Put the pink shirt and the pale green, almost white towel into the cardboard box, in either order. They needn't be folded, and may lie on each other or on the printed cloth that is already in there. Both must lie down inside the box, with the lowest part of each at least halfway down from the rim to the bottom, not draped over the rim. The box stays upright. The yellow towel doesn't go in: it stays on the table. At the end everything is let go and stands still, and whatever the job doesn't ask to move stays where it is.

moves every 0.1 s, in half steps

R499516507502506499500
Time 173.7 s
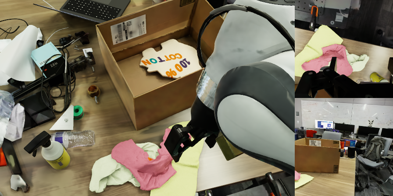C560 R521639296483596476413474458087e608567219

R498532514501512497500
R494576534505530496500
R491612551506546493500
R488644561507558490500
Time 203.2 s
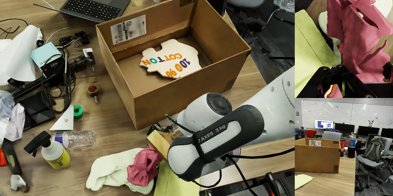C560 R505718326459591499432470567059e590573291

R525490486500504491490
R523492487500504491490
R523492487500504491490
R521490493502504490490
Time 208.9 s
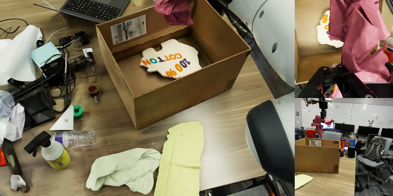C560 R535635426488595527460470586058e558581288

R502694590488496492490
R494692562488496497490
R488692545489496501490e466602569
R487692539492496502490e466600560
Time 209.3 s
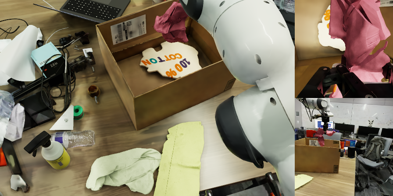C560 R534664433492598520458478588058e552595300

R491692537494496501490
R498694538
R498694538495498503490
R500694538495500503490
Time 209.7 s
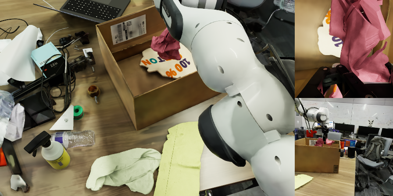C560 R533691435495598517457482588058e547608305

R502670537495500504490
R501648535496500506490
R500630533496500506490e513602547
R498620529497500508490e518600543
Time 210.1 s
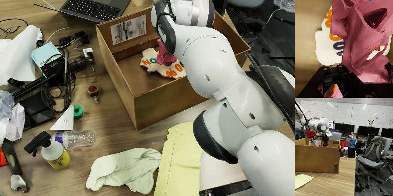C560 R532711437496599515457485589057e546620310

R500602529497500508490
R503588525498498505490
R506560523
R508540523499500507490
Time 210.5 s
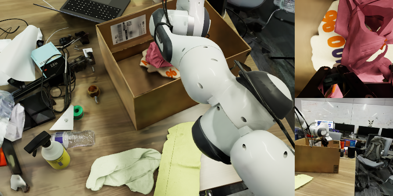C560 R531721438497599514456486589056e546627313

R509526520499502507490
R510520517500502509490
R511520515500504509490
R512522512499504507490
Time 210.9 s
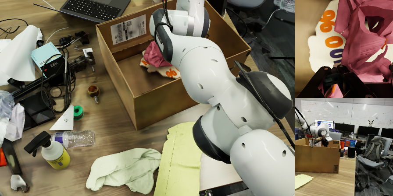C560 R531721439495599514456485589056e547629313

R514520511499502507490
R508516507
R502508504
R493502499
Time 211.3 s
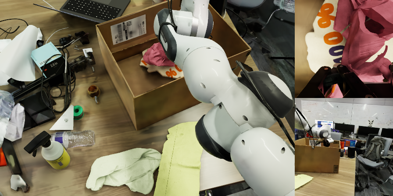C560 R534724441494599514458484589056e549631315

R489498496
R491496495
R497496495
R502498495
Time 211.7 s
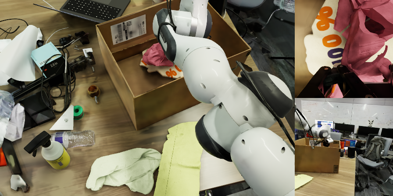C560 R532724441493599514457484589056e549631315

R503498496
R503498496
R503498496
R503498496
R503498496
R503498496
R502498495
R502498495497500499532
R500498496499500498532
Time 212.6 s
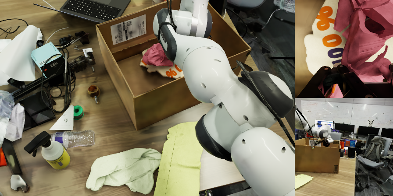C560 R532724441493599514457484589060e549631315

R500498496499500498532
R502498495499500498523
R502500495499500498514
R503502496499500498505
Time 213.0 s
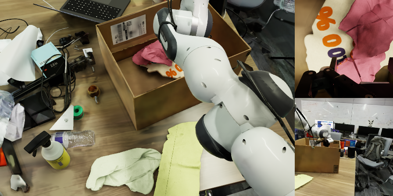C560 R532723441492599514457484589087e549631315

R503502496
hold
hold
hold
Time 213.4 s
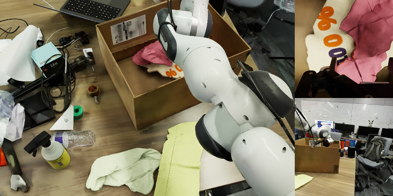C560 R532724440493599514457484589087e549630315

hold
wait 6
R496484497
R495468494
R485422483500498500500
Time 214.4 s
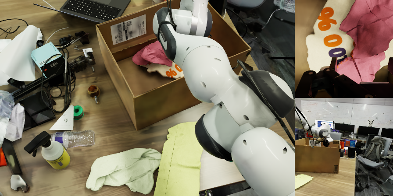C560 R532721440493599514457484589087e548628314

R480382472
R473346462498496501500
R472328454
R468330440498496501500e468400431
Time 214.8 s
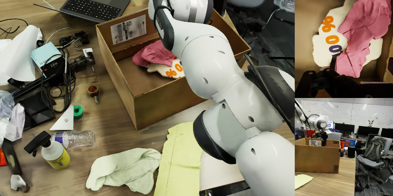C560 R527699436493599514454484588087e545617308

R466338427e468404422
R457366403500492500500
R448390383500490500500
R440426358500484500500
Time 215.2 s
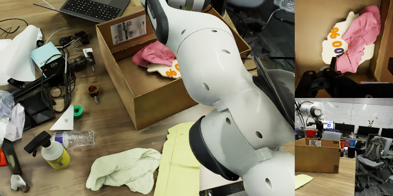C560 R519677424492599514451484586087e541603295

R439452341498482501500
R440478334498482501500
R442492337503482501500e480430348
R443498339505482502500e490438350
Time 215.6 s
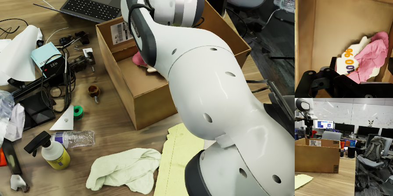C560 R508673398492599510443487581087e537591275

R444500343507482501500
R442498346508484503495
R443494348508484503495
R442490351508484503500
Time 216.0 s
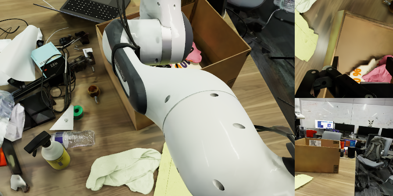C560 R498674372491599509435487575082e537584254

R441488353509484505500
R438486357509486505500
R436484358509488505500e538484383
R435484360509490505500e537492386
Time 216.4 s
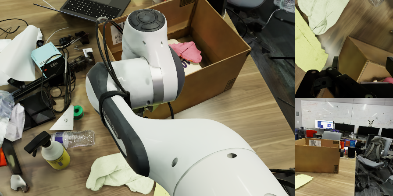C560 R488675347490599507427488567082e543579236

R432482364509490505500
R428490368511490506500
R422498371511490506500
R417524384512490508500
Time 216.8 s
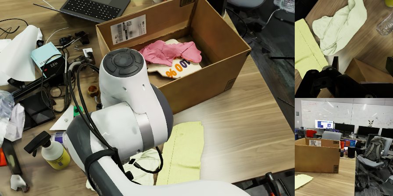C560 R478677321489599505420489559082e549579223

R413548399512492508500
R415582427512494508500
R415608449512494508500
R419630474511496506500
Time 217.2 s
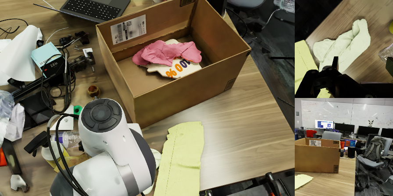C560 R467691303488599504416487552082e548582217

R421642492511496506500
R423636509511494506500
R422624517511494506500
R428592525511494506500e422592494
